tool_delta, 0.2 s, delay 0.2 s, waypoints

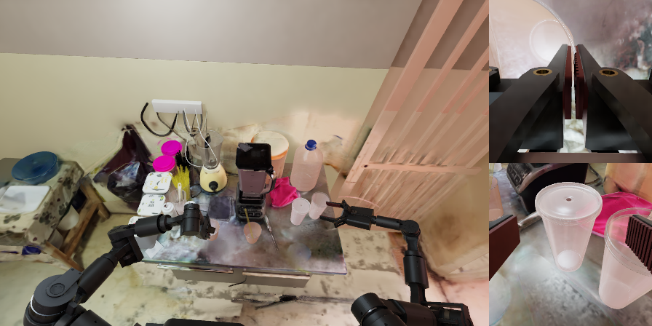R 411 1026 630, -77 43 48, 52 -2 85, 83. L -163 1113 532, 5 98 17, -25 18 -95, 2. Camera 1228, 1 74 68, 100 -2 0

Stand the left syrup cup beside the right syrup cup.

R499500500500500500502 L584483504500501501498
